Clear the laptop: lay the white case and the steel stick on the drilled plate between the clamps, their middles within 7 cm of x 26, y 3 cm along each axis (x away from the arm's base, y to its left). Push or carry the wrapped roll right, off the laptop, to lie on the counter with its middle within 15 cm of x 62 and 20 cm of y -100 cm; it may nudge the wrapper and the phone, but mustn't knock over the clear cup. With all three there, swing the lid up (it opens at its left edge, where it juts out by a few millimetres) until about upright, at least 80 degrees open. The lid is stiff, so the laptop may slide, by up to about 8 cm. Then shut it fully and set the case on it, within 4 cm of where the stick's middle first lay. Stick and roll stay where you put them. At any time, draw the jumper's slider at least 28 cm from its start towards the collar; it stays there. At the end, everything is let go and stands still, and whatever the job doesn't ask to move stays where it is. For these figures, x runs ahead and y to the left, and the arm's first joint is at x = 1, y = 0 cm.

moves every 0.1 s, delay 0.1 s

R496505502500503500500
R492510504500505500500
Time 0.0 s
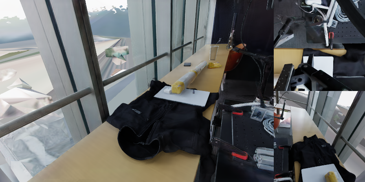C525 R621500386509600496445502417088e685440290

R479523510501513500492
R468535515501520501492
R456549519501527501486
R449558523501532501492
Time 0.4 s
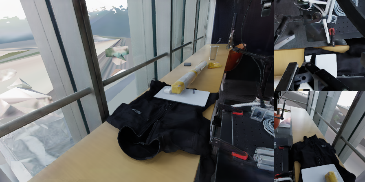C525 R616506388507600497435502424079e682438293

R446564526501536500486
R445566528501537500492
R445566529501538500486
R445565529501538500492
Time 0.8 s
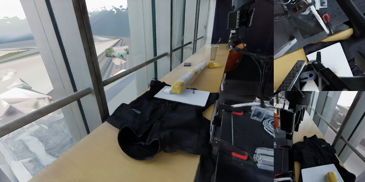C525 R600525395505600497413503450062e669431303

R445564530501538500486
R444563531500538500492
R443562532500538501486
R441563533500538501492
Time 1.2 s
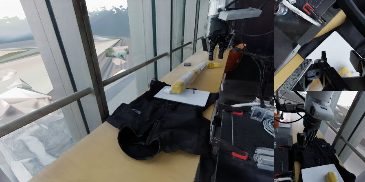C525 R585544402503600498401503485046e651428319

R441564534501538501485
R440565534501538501492
R441564533501537501486
R441563532500537501492
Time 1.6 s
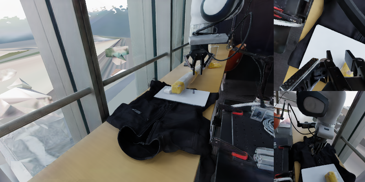C525 R569563411501600499403502522029e634432335

R445559530500533501488
R450556530500530501495
R459551531500520501500
R467547532500512501500
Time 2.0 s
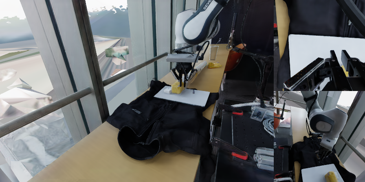C525 R556580418501600500414501551016e619442349

R475540530500507501500
R481534528500504501500
R486524521500503501500
R489516516
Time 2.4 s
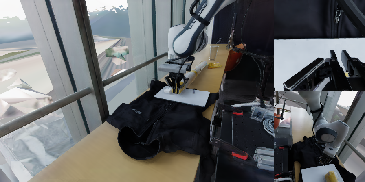C525 R550593425501600500418501557016e610452357

R491508511
R493502507
R495500505
R497499503
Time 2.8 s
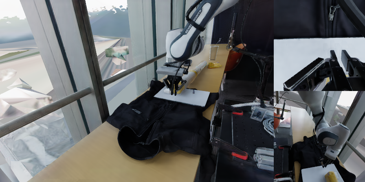C525 R548596428501600500418500557016e608455360

R497499503
R498500502
R498500502
hold
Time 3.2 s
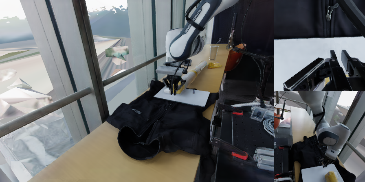C525 R547595428500600500418500558016e608456360

hold
hold
hold
hold
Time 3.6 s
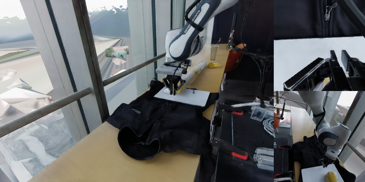C525 R547596429500600500419500558016e608456360

hold
R507506508
R512513515
R516515522
R517514526
R519510531
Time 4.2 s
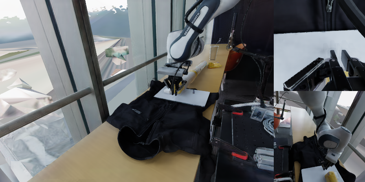C525 R551598432500600500419501559016e608458362

R520506534
R522502537
R526501541
R523501534
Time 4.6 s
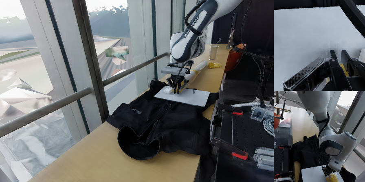C525 R557600442500600500419500559016e609460367

R524501534
R525501535
R520501529
R523502533
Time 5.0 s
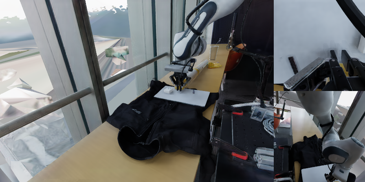C525 R563600451499600501419499559016e612462371

R525502536
R522502530
R524502534
R526502536
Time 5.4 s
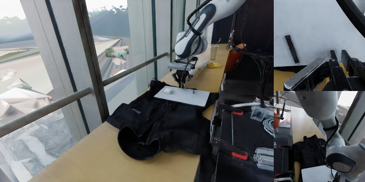C525 R570600460499600500419499559016e614465374

R521502531
R523502533
R522502532
R521502531
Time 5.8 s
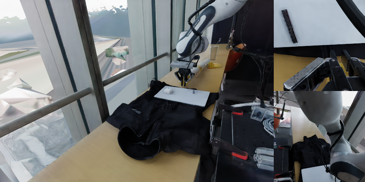C525 R576600468499600500419499559016e616468378

R516502523
R514502521
R512502518
R512501517
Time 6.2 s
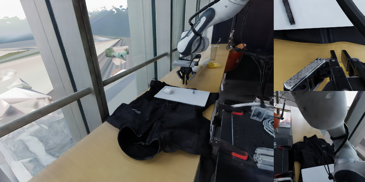C525 R580600475499600500419499559016e618471381

R512501516
R512501515
R511501514
R511501514
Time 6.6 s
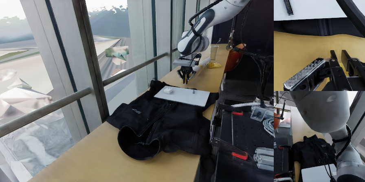C525 R582600478499600500419499559016e619473382

R511501513
R510501512
R509501509
R507500507
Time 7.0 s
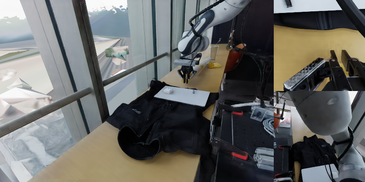C525 R584600481499600500419499559016e620474383

R506500505
R506500505
R505500504
R505500504
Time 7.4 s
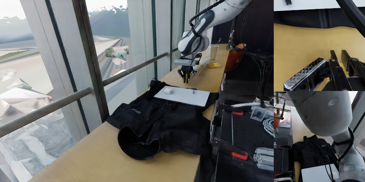C525 R584600481499600500419499559016e620475384

R505500504
R504500503
R503500502
hold
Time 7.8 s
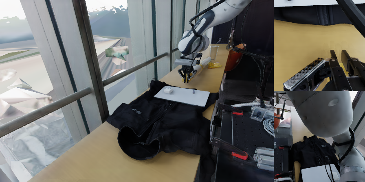C525 R585600482500600500419500558016e620475384

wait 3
R499498490500499500500
R499496481500497500500
R499492461500494500509
R498487442500492500509
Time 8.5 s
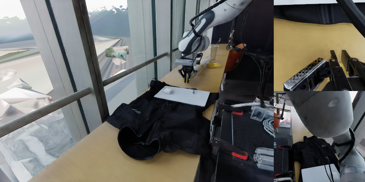C525 R586600481500600500418500557017e620474383

R497482426500490500512
R497476418501489500505
R499474420501489500508
R501474424502489500500
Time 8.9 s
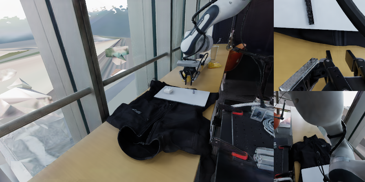C525 R584599467500600498413501550031e620465378

R504477434502491500507
R505480443502492500500
R505484456502493500500
R504487467503494500500
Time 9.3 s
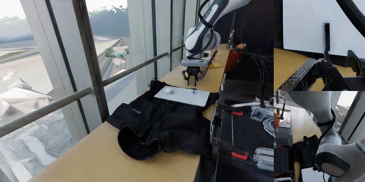C525 R584595451500600497410501543038e621455369

R503490477503496499500
R502492483503497499500
R500492487503498500500
R500493489503498500500
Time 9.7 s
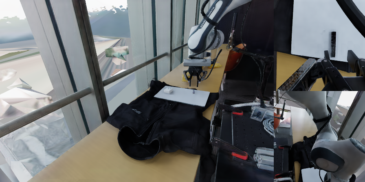C525 R585594447500600497409501541038e622452367

R500493489503498500500
R500493489503498500500
R500494489
R500496490
